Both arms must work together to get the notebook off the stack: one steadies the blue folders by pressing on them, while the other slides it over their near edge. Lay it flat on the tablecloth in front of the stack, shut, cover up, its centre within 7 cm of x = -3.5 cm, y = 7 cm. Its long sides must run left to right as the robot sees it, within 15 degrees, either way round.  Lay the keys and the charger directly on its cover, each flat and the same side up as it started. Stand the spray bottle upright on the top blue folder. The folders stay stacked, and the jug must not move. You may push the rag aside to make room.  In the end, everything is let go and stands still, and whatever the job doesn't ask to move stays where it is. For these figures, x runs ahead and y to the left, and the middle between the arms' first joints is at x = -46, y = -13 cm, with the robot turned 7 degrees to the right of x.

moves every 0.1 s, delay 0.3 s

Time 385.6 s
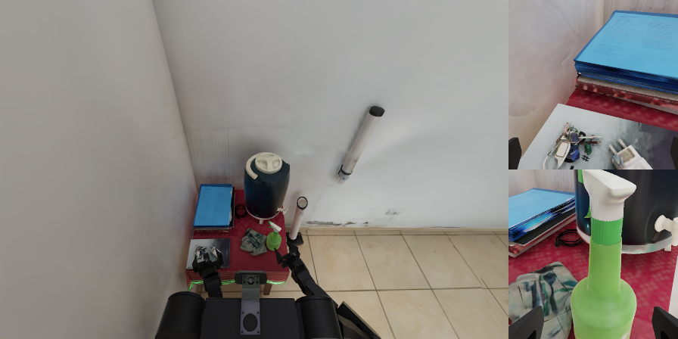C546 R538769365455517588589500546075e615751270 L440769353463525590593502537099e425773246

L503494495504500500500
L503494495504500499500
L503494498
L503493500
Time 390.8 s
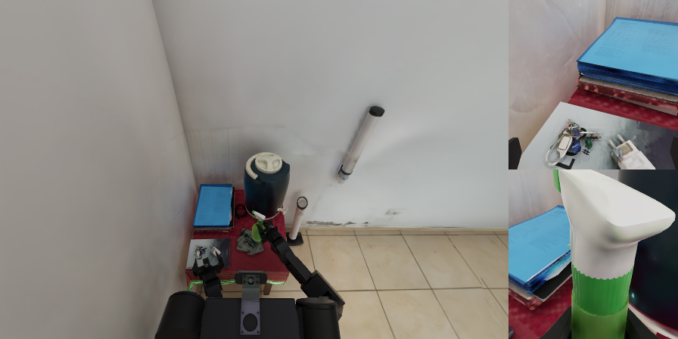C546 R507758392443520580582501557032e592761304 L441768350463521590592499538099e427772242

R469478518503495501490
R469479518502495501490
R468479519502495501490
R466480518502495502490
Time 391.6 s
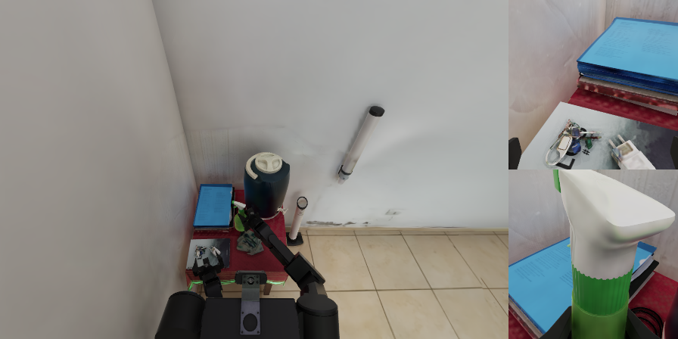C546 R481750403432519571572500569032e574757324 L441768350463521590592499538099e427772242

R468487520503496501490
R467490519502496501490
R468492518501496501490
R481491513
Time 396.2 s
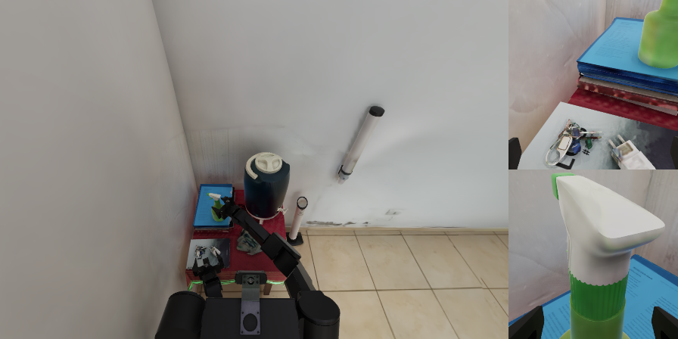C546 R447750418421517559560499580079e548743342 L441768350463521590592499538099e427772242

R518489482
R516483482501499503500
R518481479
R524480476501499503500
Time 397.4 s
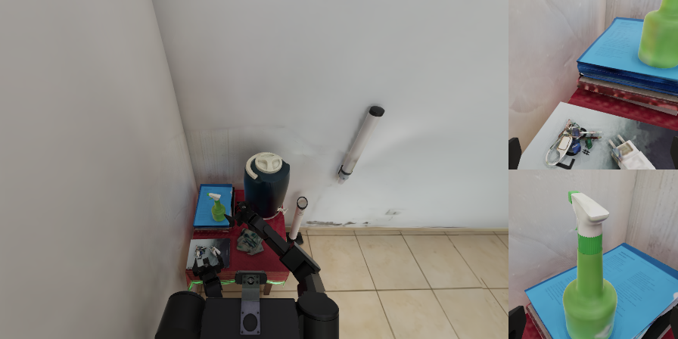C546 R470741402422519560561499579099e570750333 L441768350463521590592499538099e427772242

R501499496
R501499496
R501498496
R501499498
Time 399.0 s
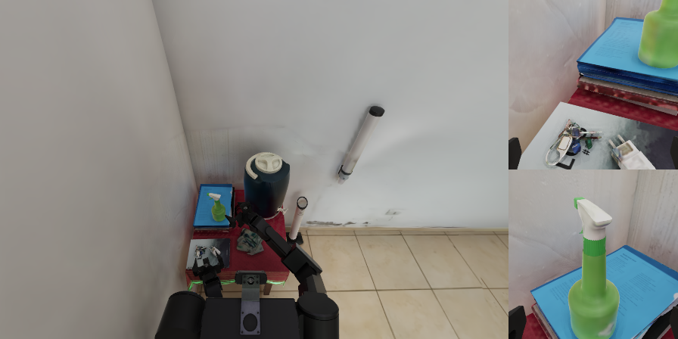C546 R471739400422517559560500580099e572751331 L441768350463521590592499538099e427772242

hold
hold
hold
hold
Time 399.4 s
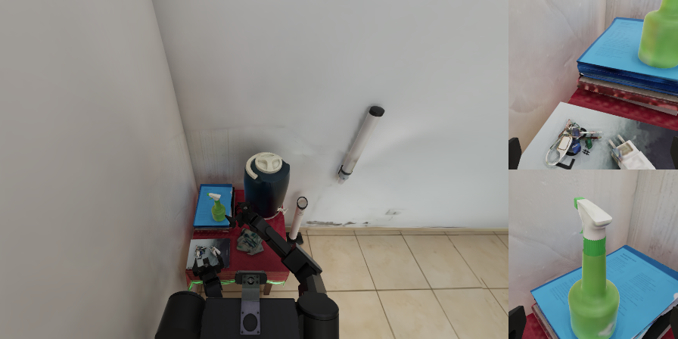C546 R471739400422517559560500580099e572751331 L441768350463521590592499538099e427772242

done
